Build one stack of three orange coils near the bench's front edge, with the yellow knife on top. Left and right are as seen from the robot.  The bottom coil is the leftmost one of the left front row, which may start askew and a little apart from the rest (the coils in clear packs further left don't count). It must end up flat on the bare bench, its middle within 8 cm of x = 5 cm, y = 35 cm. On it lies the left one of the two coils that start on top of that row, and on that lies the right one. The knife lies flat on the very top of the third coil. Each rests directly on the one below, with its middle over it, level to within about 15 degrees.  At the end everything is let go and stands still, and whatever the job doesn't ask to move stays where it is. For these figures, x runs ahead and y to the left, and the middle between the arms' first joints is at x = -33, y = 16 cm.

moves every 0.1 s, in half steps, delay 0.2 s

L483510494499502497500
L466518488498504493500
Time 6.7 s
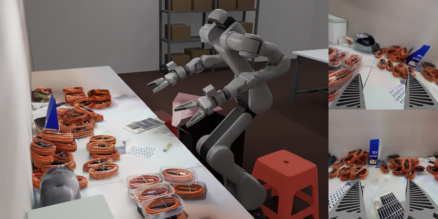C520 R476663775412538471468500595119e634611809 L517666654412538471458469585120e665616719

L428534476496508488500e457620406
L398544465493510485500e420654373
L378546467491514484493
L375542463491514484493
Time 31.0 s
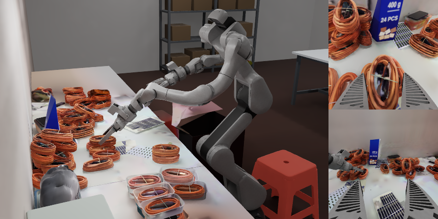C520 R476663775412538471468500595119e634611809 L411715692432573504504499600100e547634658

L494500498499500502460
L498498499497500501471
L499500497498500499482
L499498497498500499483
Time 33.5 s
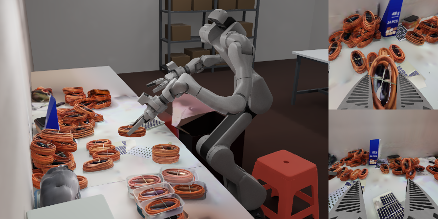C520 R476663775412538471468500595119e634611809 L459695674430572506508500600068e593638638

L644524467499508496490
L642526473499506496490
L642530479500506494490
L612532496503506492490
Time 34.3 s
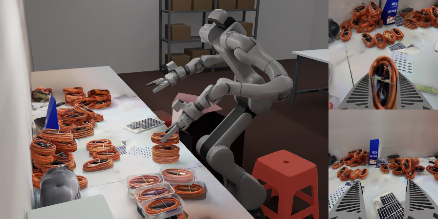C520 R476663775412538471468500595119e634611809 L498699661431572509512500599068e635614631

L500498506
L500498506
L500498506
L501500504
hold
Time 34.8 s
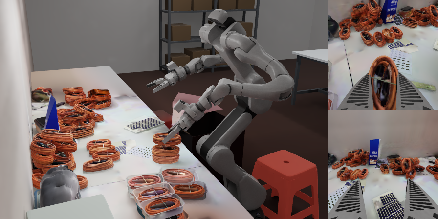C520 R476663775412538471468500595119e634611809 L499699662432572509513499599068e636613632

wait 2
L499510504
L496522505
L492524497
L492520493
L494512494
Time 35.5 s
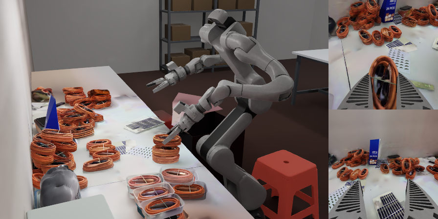C520 R476663775412538471468500595119e634611809 L499703664432572510513498599068e635614632

L496508494
L498504495
L498500495
L498500495
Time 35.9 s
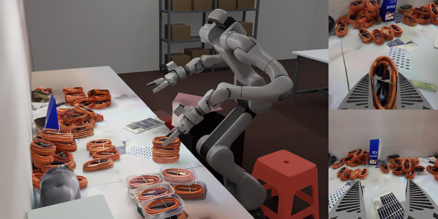C520 R476663775412538471468500595119e634611809 L498704664432572510513498599068e634615632

L499500496
L499500496
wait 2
L499500497498500499538
L499500497498500499538
L501502498500500500527
L504502501501500498505
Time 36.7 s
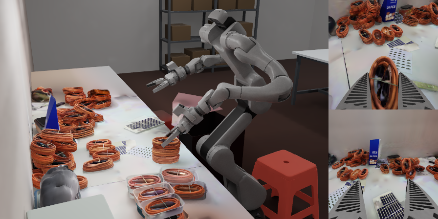C520 R476663775412538471468500595119e634611809 L498704663431572509513499599100e634615632

hold
hold
hold
hold
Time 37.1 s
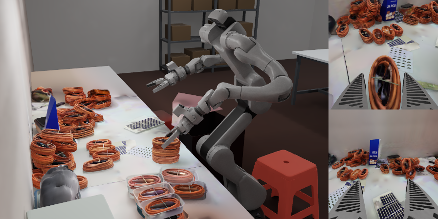C520 R476663775412538471468500595119e634611809 L498705663432573509513499599104e634615631

hold
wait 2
L500480500
L500462500
L502436507498504499500
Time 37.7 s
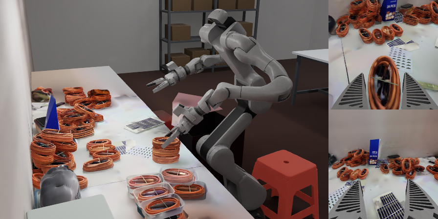C520 R476663775412538471468500595119e634611809 L498703663432573509513499599104e634614631

L505418510498508499500
L504440525491526495492
L507470539486540491492
L505488544483550489486
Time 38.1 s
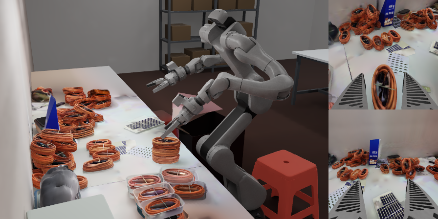C520 R476663775412538471468500595119e634611809 L499690665434574513520501598100e632609628

L503498544479556488491
L500502540478558490487
L496494535477556492492e398402472
L495494537477556492486e406474477
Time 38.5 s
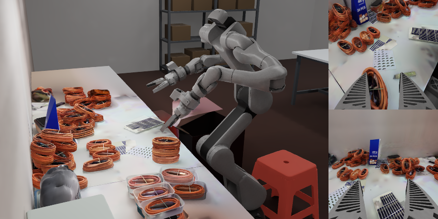C520 R476663775412538471468500595119e634611809 L501689677449581527556508583080e619596621

L478476530474560495491e408534479
L474470542474568495487e392558482
L470468553474574495492e369554487
L470478555472576494490e353540494
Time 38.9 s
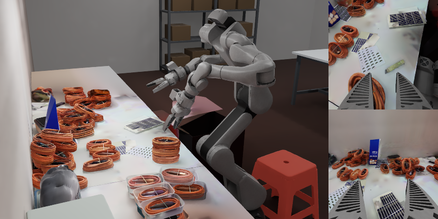C520 R476663775412538471468500595119e634611809 L506694683466589532580509559061e602592617

L471490551472576494495e348522503
L469516538474572495495e357508514
L469536532478568496500e370504523
L473556522481560495500
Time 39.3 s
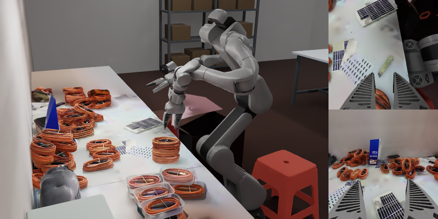C520 R476663775412538471468500595119e634611809 L507698693489595528599507514050e580600618

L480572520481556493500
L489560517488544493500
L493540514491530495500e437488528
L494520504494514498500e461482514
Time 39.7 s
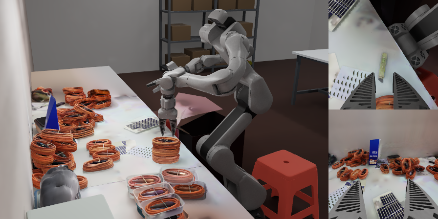C520 R476663775412538471468500595119e634611809 L505711696504598518597501476048e561602623

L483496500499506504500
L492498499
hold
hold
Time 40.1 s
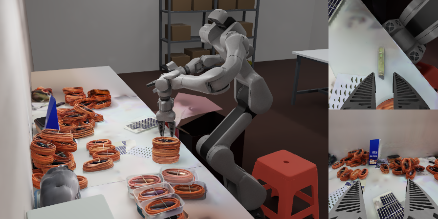C520 R476663775412538471468500595119e634611809 L504714697505599516595500470048e555601626

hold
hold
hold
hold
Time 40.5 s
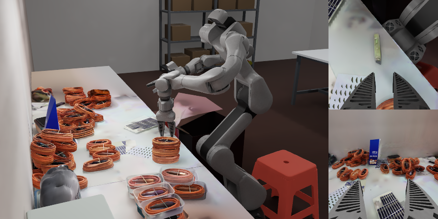C520 R476663775412538471468500595119e634611809 L504714697505599516595500470048e555601626

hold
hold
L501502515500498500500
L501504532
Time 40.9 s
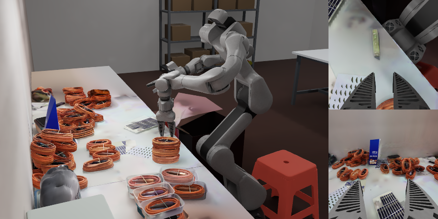C520 R476663775412538471468500595119e634611809 L504714697505599516595500470048e554601627

L504508565500494500500
L505512591500492500500e437508550
L507512609500492500500e426506563
L495502607499492502500
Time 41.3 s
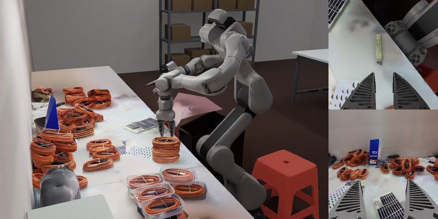C520 R476663775412538471468500595119e634611809 L505717710505599516597499475048e547604633

L501530579
L510560550
L508560524e483514528
L507544515e484502520
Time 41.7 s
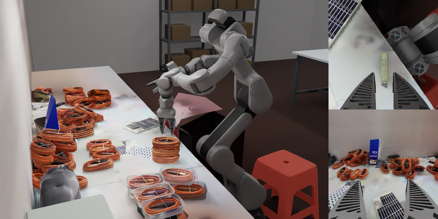C520 R476663775412538471468500595119e634611809 L505722723504599516597500477048e539607642

L496520505
L499514504
L505508504501500498460
L507504505501500498460
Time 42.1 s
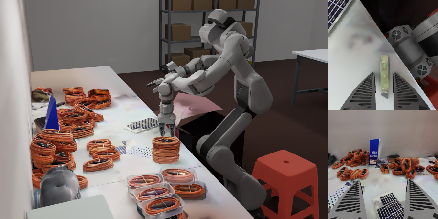C520 R476663775412538471468500595119e634611809 L505728724504599516597500477048e537609645

L505502504501500498479
L506500502500500500489
L506500502500500500489
L506502502501500498489
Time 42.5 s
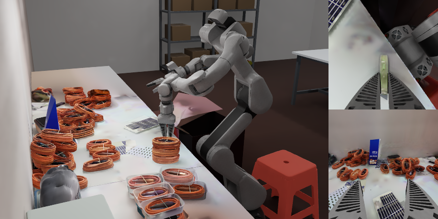C520 R476663775412538471468500595119e634611809 L505729725504599516597500477019e537610645

L503502499
hold
hold
hold
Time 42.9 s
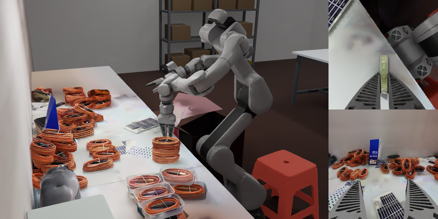C520 R476663775412538471468500595119e634611809 L505729725504599516597500477019e537609645

L503472499
L501444496
L494400487
L494374476
L491372461e502396460
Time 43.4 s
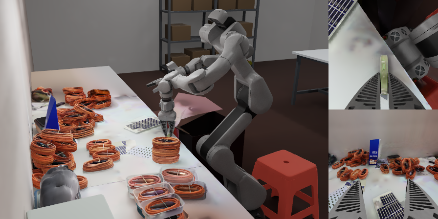C520 R476663775412538471468500595119e634611809 L507719725505598517597498477019e537603642

L492384450e511392457
L478410424498498506490
L483434407
L491468384
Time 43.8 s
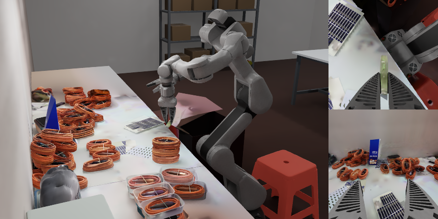C520 R476663775412538471468500595119e634611809 L506697715505598517597499477019e541588633

L490488369e583442441
L490500358e584446450
L475490357
L480494357
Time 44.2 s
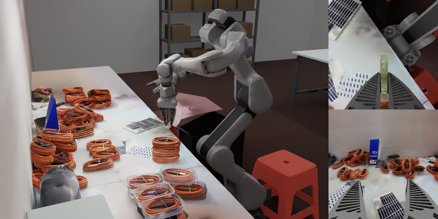C520 R476663775412538471468500595119e634611809 L506695691506598517597498477019e555578623

L488500357
L493502391
L496502424
L497500463
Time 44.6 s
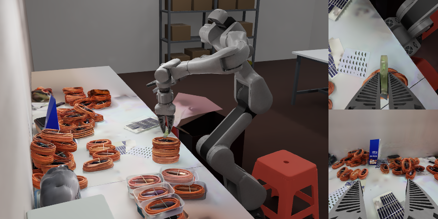C520 R476663775412538471468500595119e634611809 L503695666505598517598499478019e568575617

L497498484e500486500
L499498496e497486501
L490490498
L493494502
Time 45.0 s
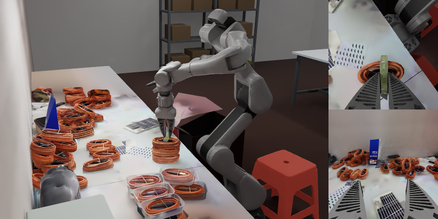C520 R476663775412538471468500595119e634611809 L504695661505599516598499478019e570574616

L497496501
hold
hold
hold
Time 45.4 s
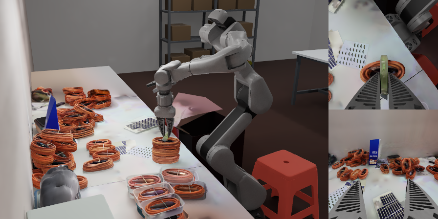C520 R476663775412538471468500595119e634611809 L503695661504599516597499478019e570573617

hold
L498510499
L499520497
L499522497
L499518496
L499512496e488486504
L499510496e488482504
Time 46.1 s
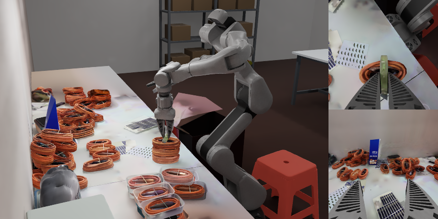C520 R476663775412538471468500595119e634611809 L503697661505598517598499478019e569573617

L492496497
L492498497
L496500499
hold
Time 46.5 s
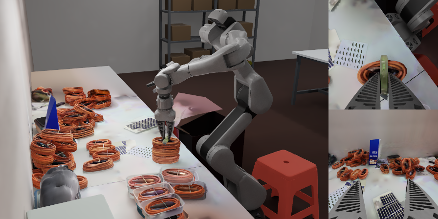C520 R476663775412538471468500595119e634611809 L503699661505599517597499478019e568572617

hold
hold
L498500499499500502522
L498500499499500502522
L499500497498500499517
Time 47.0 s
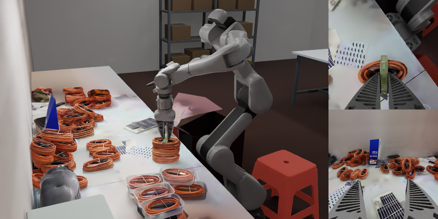C520 R476663775412538471468500595119e634611809 L503699661504599517597500478023e568572617

hold
hold
hold
hold
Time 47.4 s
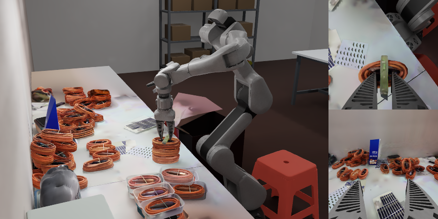C520 R476663775412538471468500595119e634611809 L502699661504599516597499478039e567571617

L501488498
L501478498
L502452501
L506434500
L511420500
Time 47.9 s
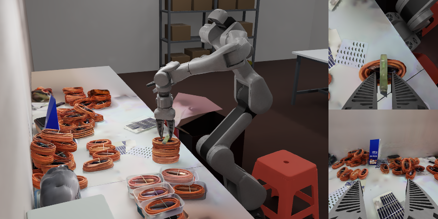C520 R476663775412538471468500595119e634611809 L503693660505599515597499477039e570569617

L514418497e537454498
L510436497e527456501
L497448497
L501474503
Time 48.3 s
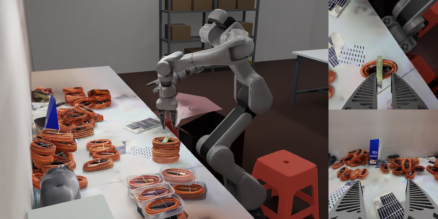C520 R476663775412538471468500595119e634611809 L506681659505599515598499478039e574564616

L504492506
L504498508
L504498508
L504498508
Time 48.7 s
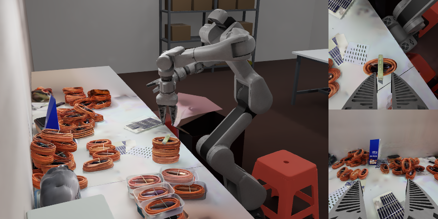C520 R476663775412538471468500595119e634611809 L505678658504599515598499478039e576561617

L502500505
hold
hold
hold
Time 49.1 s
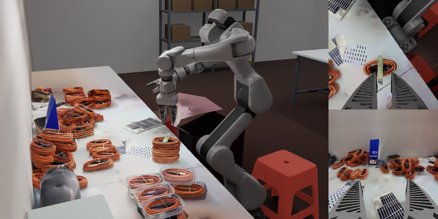C520 R476663775412538471468500595119e634611809 L506677659504599516598499478039e576561617

hold
hold
hold
hold
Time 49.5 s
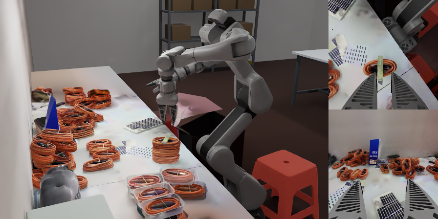C520 R476663775412538471468500595119e634611809 L506677659504599516597499478039e576561617

hold
hold
hold
hold
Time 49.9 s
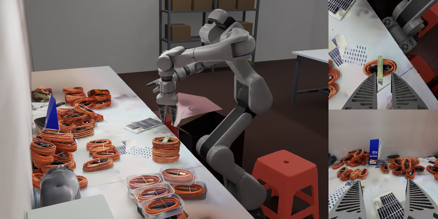C520 R476663775412538471468500595119e634611809 L506677659504599516597499478039e576561617

hold
hold
hold
hold
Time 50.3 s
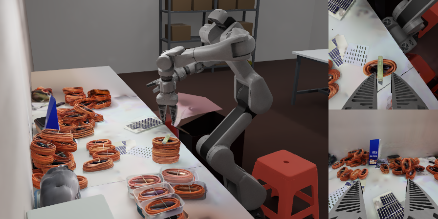C520 R476663775412538471468500595119e634611809 L506677659504599516597499478039e576561617

done
